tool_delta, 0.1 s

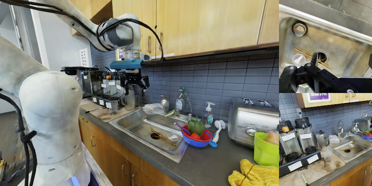R -25 112 494, 3 99 12, -92 -2 38, 87. Camera 367, 0 19 98, 100 2 0

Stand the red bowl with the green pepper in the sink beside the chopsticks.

R481471512502488473500
